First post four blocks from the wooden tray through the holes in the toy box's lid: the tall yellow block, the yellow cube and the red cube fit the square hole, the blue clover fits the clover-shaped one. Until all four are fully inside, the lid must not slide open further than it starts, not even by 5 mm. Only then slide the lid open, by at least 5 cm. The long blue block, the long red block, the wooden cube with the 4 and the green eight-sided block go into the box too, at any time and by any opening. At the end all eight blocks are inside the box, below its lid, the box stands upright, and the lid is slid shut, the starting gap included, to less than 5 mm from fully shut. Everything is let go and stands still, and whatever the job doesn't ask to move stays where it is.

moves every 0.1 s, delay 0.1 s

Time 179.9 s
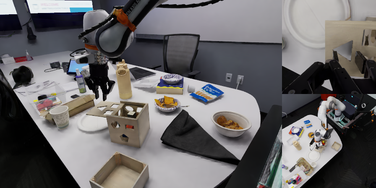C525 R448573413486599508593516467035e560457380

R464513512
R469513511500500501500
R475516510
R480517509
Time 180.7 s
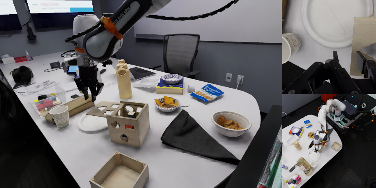C525 R435575415482598509592520466035e553468380

R489517506
R491515506
R494514506
R496512505
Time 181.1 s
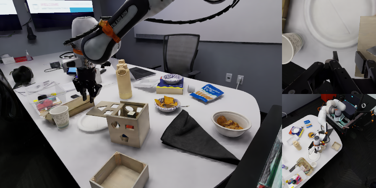C525 R433577416481598509592521466035e552470380

R497512504
R498511504
R497510504
R496506504
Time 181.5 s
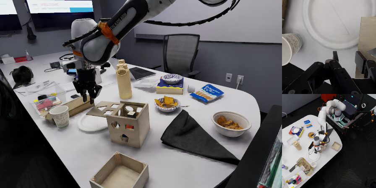C525 R433578416482598509592520467035e551472380

R497502503
R498498502
R499497501
R501497500
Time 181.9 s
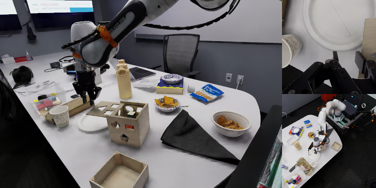C525 R431580417483598509592519467035e550475380

R501498499
R502499499
R502499498
R502499499
R502500499
R502499499
R502499499
R502499499500500500465
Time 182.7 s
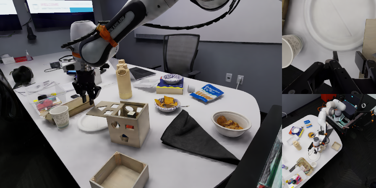C525 R431580417483598509592519467035e550475380

R502499499500500500465
R502500499500500500468
R502500499500500500478
R502499499500500500488
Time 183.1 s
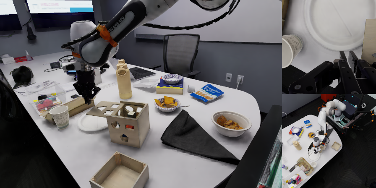C525 R431580417483598509592519467012e550475380

R502499499
R501498499
R501498500
hold
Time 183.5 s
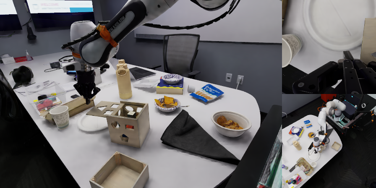C525 R431580417483598509593519467000e550475380

hold
hold
hold
hold
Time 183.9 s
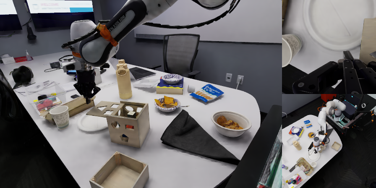C525 R432580417483598509593519467000e550474380

R499507500
R498514500500501502500
R499520500
R499524500
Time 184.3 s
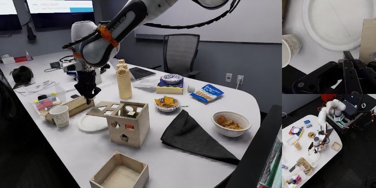C525 R432581417483598509593519467000e550474380

R508520496500501500500
R516515493
R524509490
R531503488
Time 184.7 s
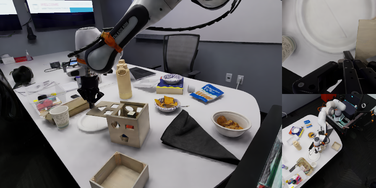C525 R435586416483598509593519467000e551475381

R537499487
R540496486
R541496486
R538496487
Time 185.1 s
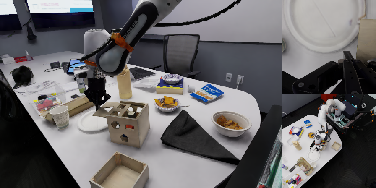C525 R444587413482598508592520467000e555467382

R531496489
R526496491
R520496492
R516496493
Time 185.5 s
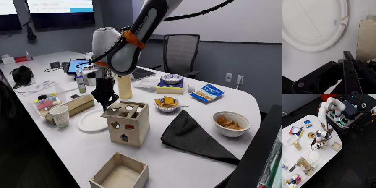C525 R452587410483598508592519467000e559461381

R513496494
R510496495
R506496497
R504497497
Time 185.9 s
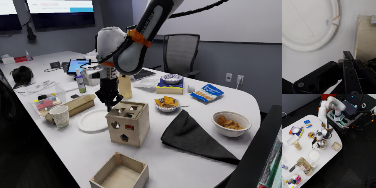C525 R458587408483598508593519467000e561457381

R504497498
R504497497
R502497498
R500497499
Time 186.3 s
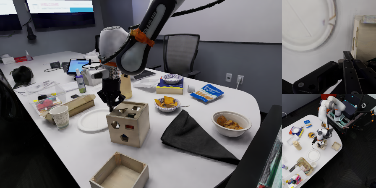C525 R460587408483598508593519467000e562455380

R498497500
R497497500
R497498500
R497498500
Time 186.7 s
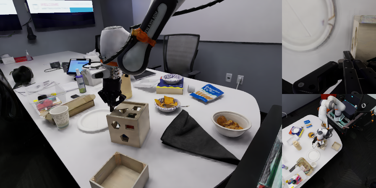C525 R460587407483598509592519467000e562455380

R497499500
R497499500
R497499499
R497500499
R497500499
R498500499
R498500500
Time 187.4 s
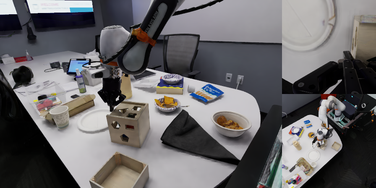C525 R460586407483598509592519467000e563454380

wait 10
R496493501
R493484502
R494473502
R498464501
R503470500
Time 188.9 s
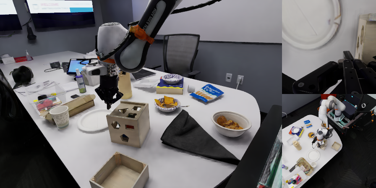C525 R457583408481598510592521467000e562454380

R507479499498500498500
R509490498497500498500
R509498497497500498500
R510501497497499498500
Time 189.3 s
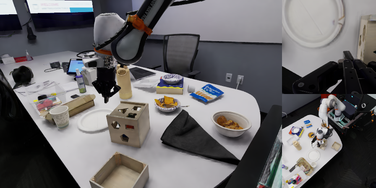C525 R456576409481597512592522467000e564451378

R509501496497499498500
R508500496498499498500
R506499497
R504498498
